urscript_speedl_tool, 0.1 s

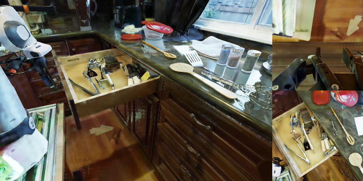R -398 378 607, 18 98 11, -51 0 86, 40. Camera 293, 0 55 83, 100 0 0

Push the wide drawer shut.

speedl(in_tool([0.000, 0.000, 0.000, 0.00, 0.00, 0.00]), a=5)
rq_move(134)
